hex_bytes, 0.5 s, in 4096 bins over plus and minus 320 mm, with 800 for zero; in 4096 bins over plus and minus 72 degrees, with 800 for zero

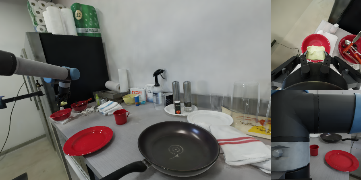R -639 238 941, -42 90 11, 27 0 96, 53. Camera 392, -3 22 98, 99 14 0

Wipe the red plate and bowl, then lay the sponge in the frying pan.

80680181A800800800D96
